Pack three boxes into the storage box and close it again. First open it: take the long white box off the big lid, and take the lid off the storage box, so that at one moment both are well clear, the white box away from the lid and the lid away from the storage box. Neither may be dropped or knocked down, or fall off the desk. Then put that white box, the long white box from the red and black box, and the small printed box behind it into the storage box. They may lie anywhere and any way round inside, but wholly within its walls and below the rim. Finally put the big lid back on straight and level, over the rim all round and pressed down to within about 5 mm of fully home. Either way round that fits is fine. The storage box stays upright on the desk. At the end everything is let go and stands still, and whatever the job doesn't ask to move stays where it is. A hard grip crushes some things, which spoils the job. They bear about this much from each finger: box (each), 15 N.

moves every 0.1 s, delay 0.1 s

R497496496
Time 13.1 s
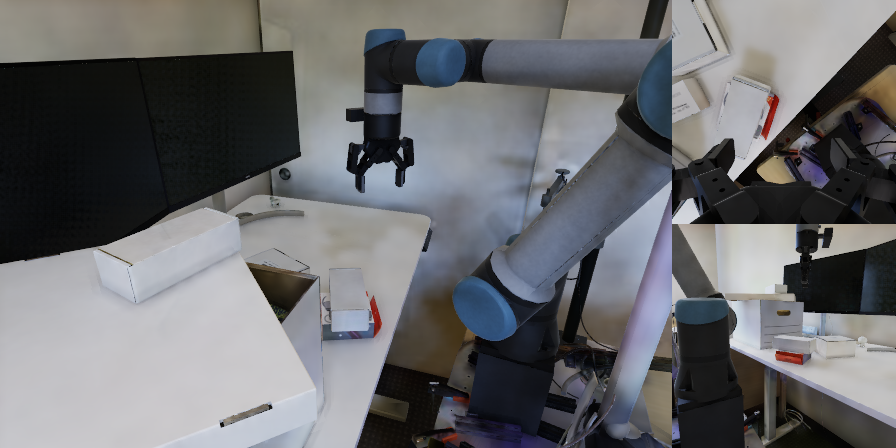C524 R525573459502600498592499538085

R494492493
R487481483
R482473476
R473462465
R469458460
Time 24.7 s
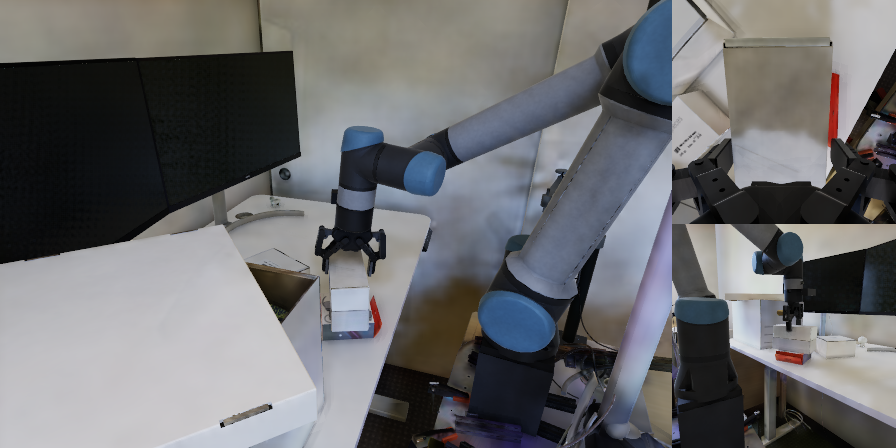C524 R507610440492600499600508503085

R491454498497489505500
R483463496493479508500
R478470494492472510500
R474475494489467513500
R474476493489466514500
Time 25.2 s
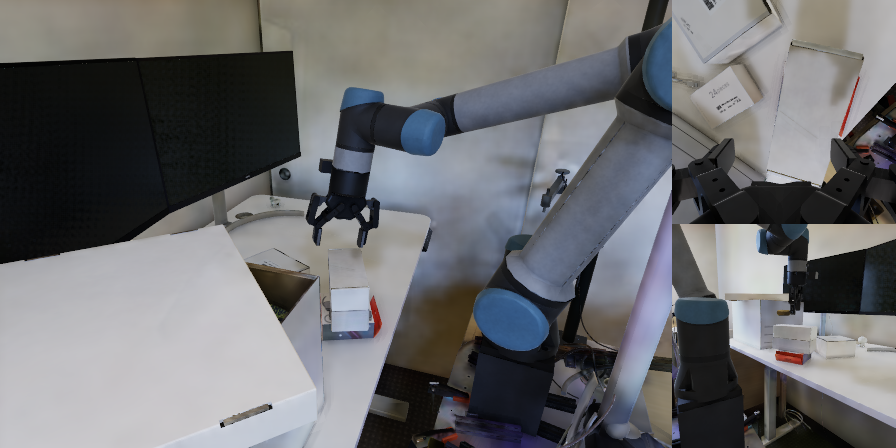C524 R500594438482597485592522533085

R474476493488465514500
R475477493489465514500
R476476493489465514500
R476477493489465513500
R473476492487465513500
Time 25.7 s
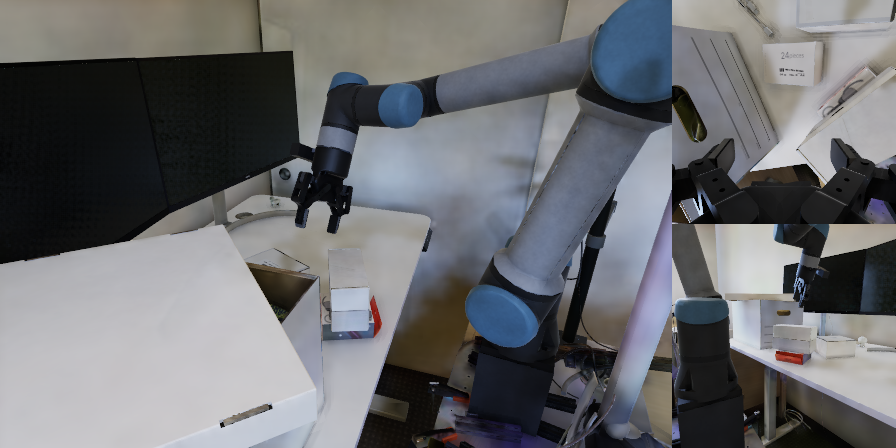C524 R489584434479587456556548568085

R471476491485466512500
R468475488481468511483
R466476485478469509483
R462477482473472505483
R461478480471474502500
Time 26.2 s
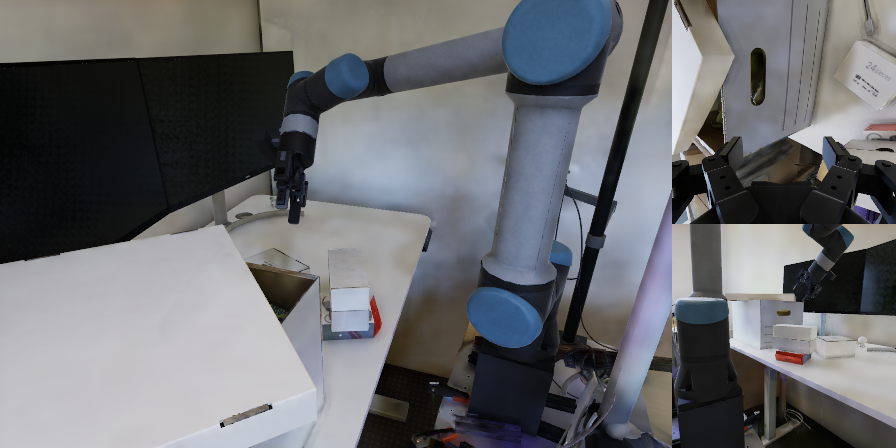C524 R475574429496566425512575565068

R460480479469476499500
R461481479468477498500
R461483479468479496500
R462482480469480496500
R468486483474483497500
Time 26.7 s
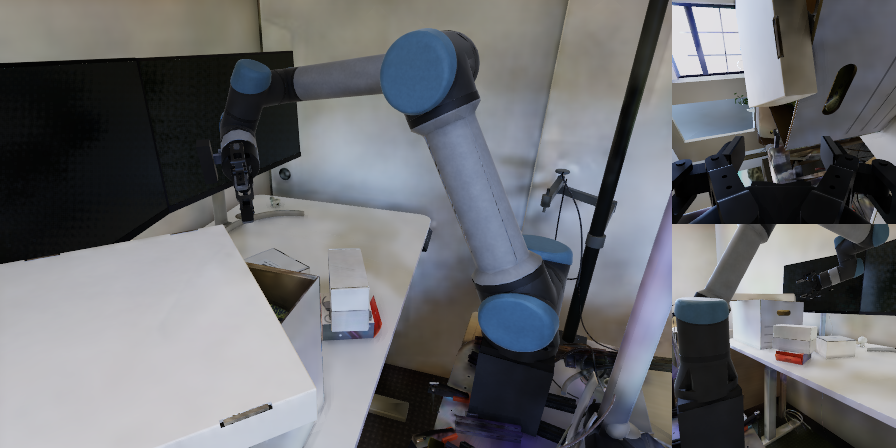C524 R457565420528522406500597523068

R473488486478485498500
R483493490486490498500
R488495493490493499500
R496498497496497499500
R498499499
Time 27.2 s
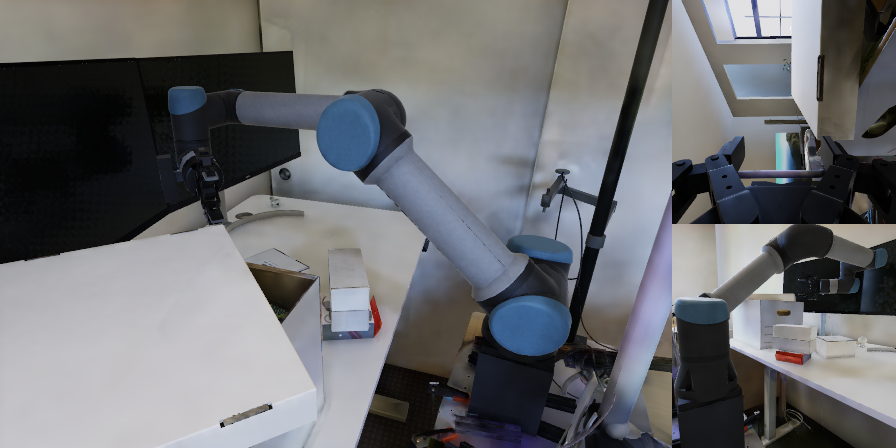C524 R449561415542500409500600500068

hold
hold
hold
R501506499
R502511498
R502523496
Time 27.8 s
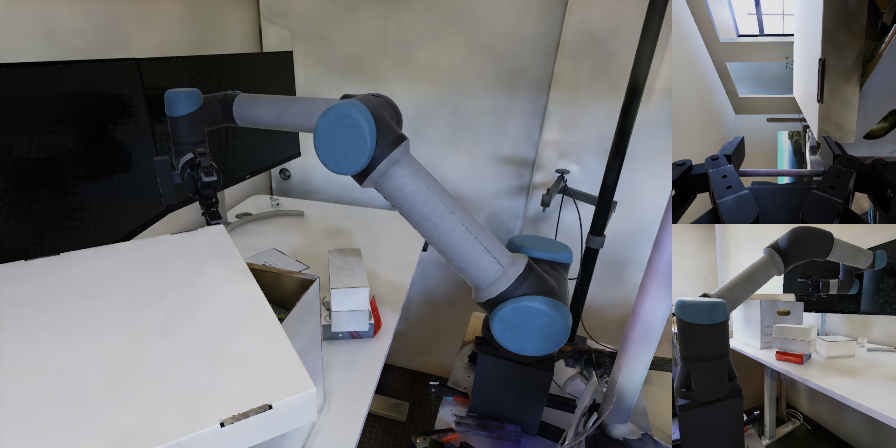C524 R449563415542500409501600500068

R503530494
R504530491
R506524489
R507512485
R509505482
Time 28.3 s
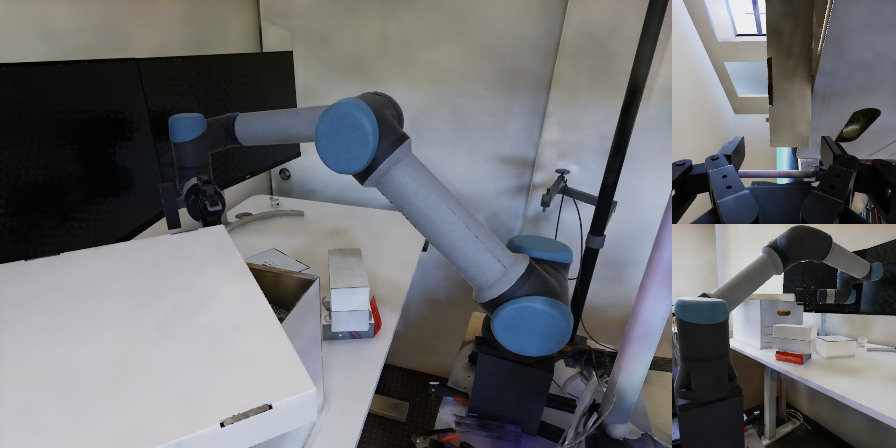C524 R451575412542500409501600500068

R508498482
R508497485
R504497491
R502497496
R500498499
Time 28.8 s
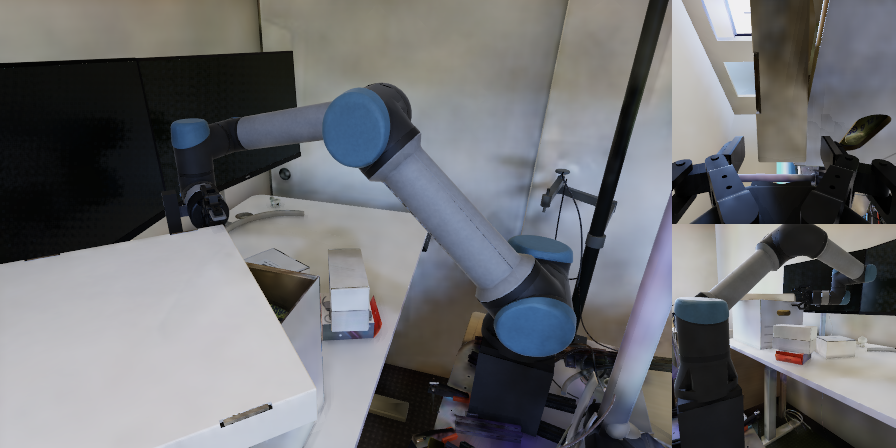C524 R453575406542500409501600500068

R500498500
R500498500
R500497500
R500498500
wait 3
R500499500500500501460
R500499500500500501460
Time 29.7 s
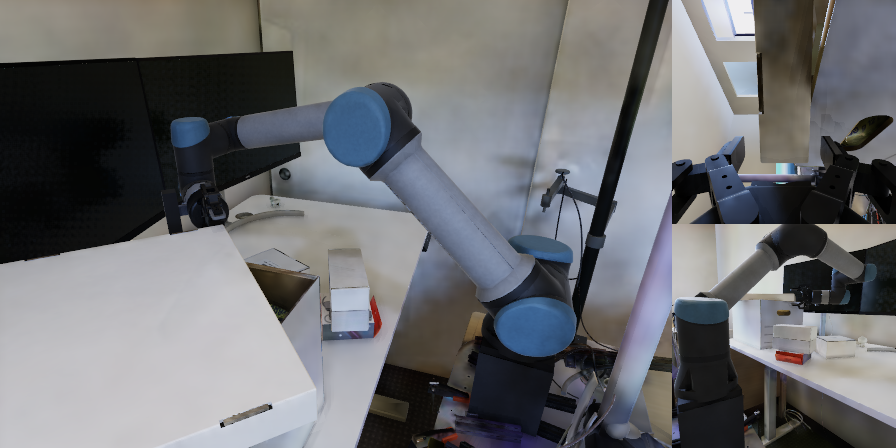C524 R453575406542500409500600500067

R500499500500500501460
R500500500500500500467
R500499500500500500481
R500499500500500500485
R500494500500500500485
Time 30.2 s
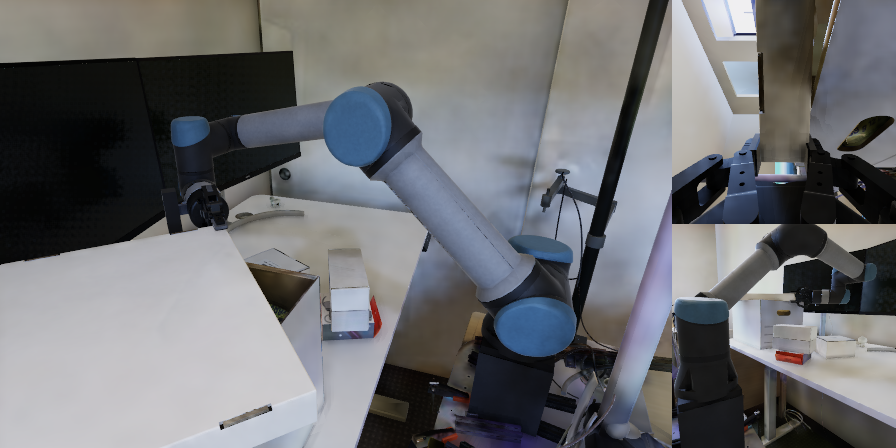C524 R453574406542500409500600500035

R500491500500500500485
R500480500
R501473500
R501467500
R501468500
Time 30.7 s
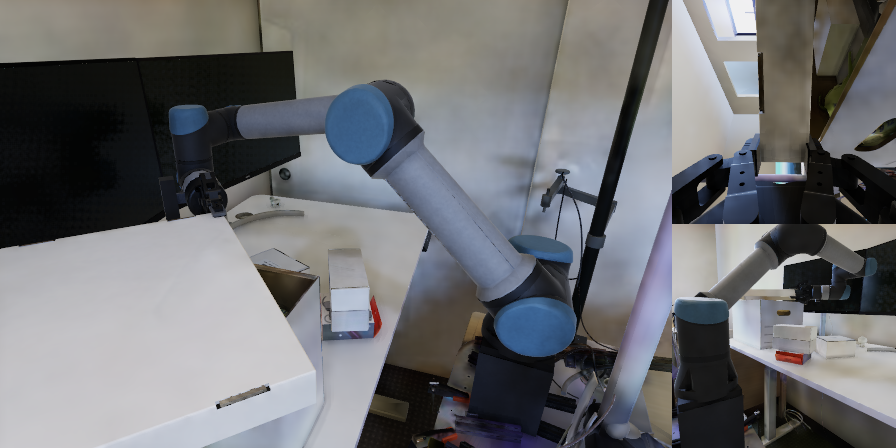C524 R453566406542500409500600500035

R500475500
R500482500
R500491500
R500496500
hold
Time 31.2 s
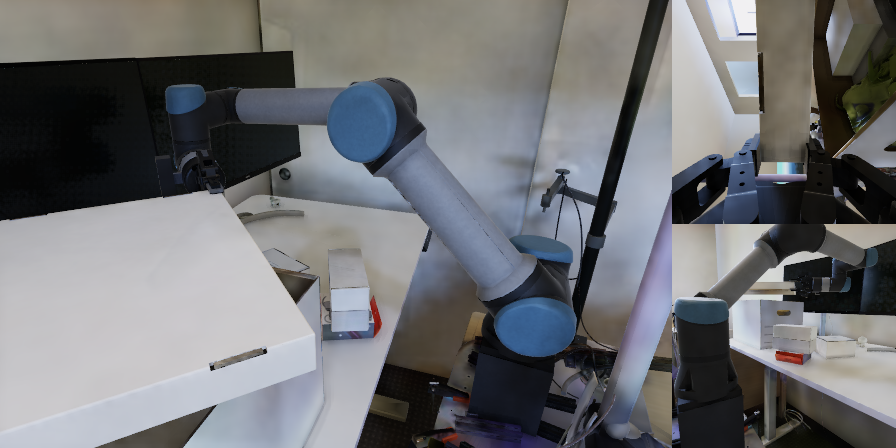C524 R453559406542500409500600500035

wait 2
R504500503
R507500506499502500490
R516500515499504500490
R522500522500507500490
R534500534500510500490
R541500541500512500490
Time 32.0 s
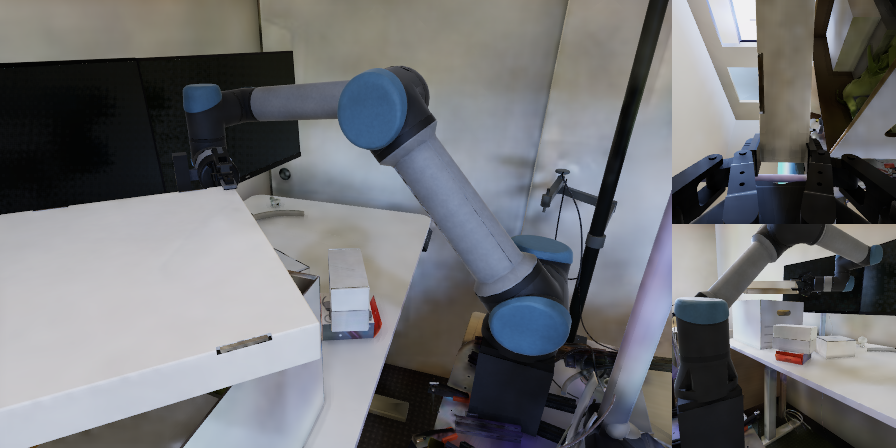C524 R461558413536500407500600500035

R549501548500514500490
R551501550500515500490
R553502552500515499490
R552503553500514499490
R552504554500513499490
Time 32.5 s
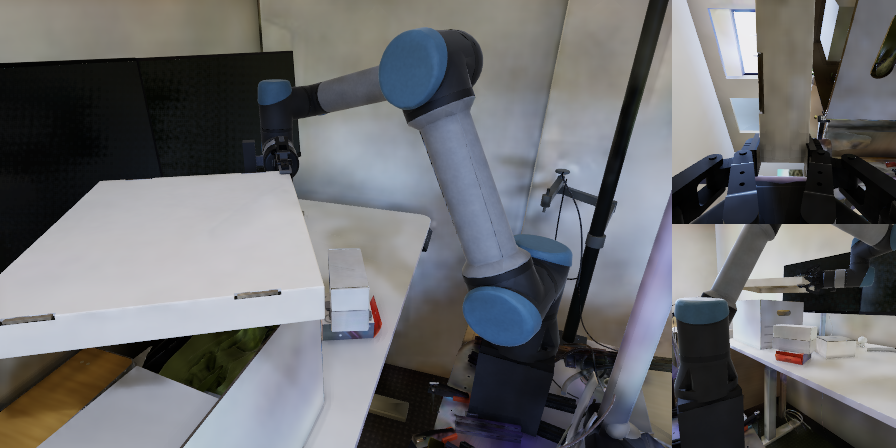C524 R483559435514500401500600500035

R552505554500513500490
R552505553500512500490
R552506553500511500490
R551507554500510500490
R551508555499510500490
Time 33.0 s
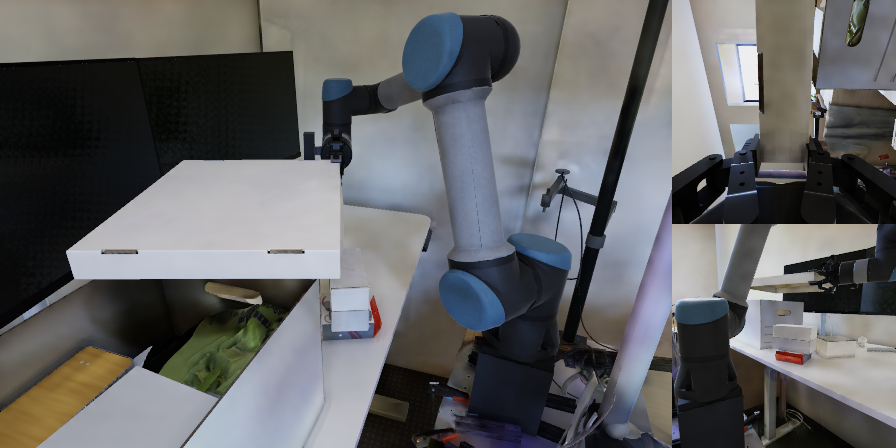C524 R506560459495500400500600500035

R551509555499509500490
R551509554499509500490
R550510554500509499490
R550510555500510499490
R550510556500510500490
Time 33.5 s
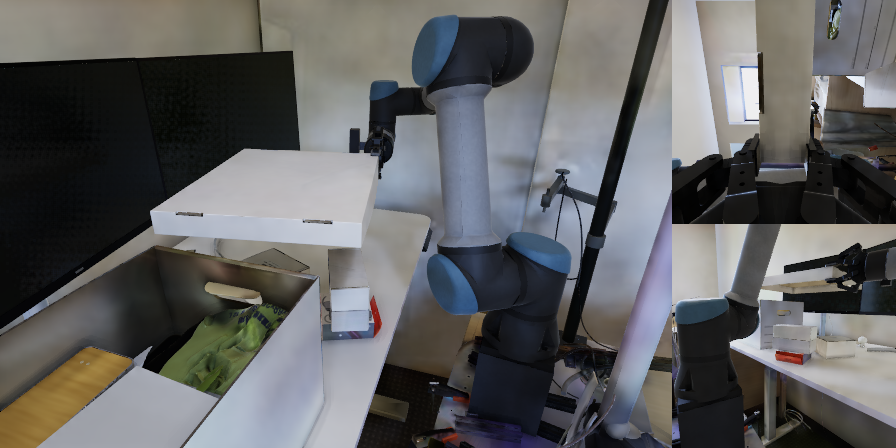C524 R528564483480500402500600500035

R550510556499509500490
R550510556499509500490
R550510555499509500490
R551510556499510500490
R551510555499509500490
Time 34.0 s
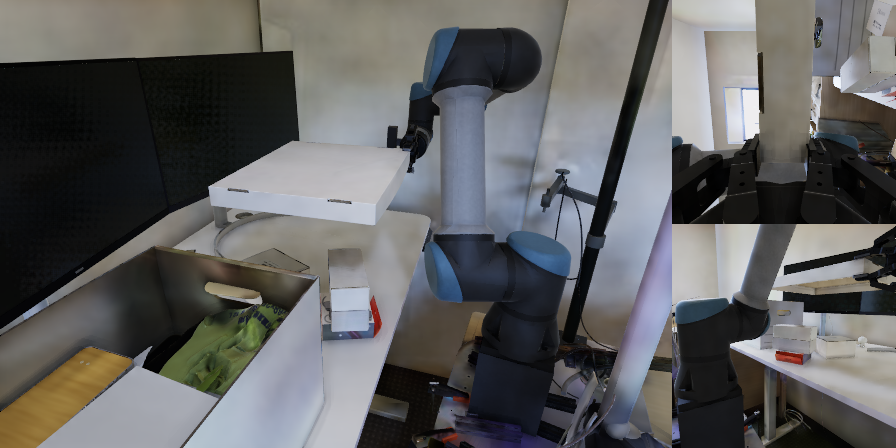C524 R550567508466500406500600500035

R551510556499509500490
R551510555499509500490
R550517554499510500490
R548523552499510500490
R543539547499510500490
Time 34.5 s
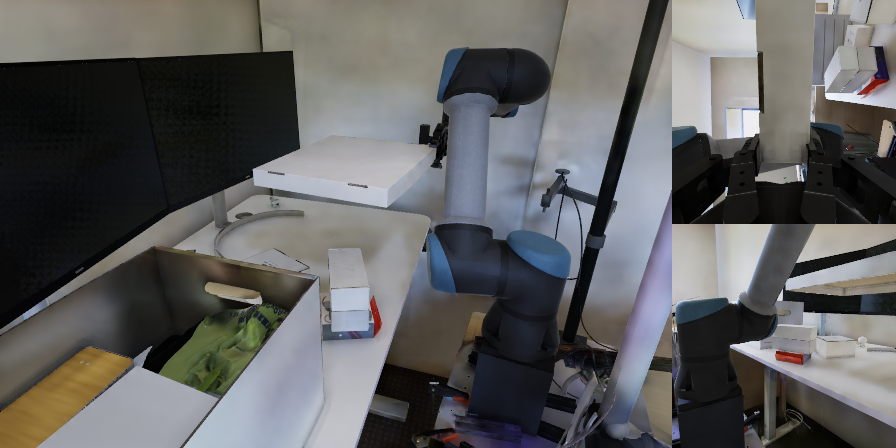C524 R572572532452500412500600501035

R538549541499509500490
R528564529499508500490
R520570521499507500490
R510576509499505500490
R506577504498504500490
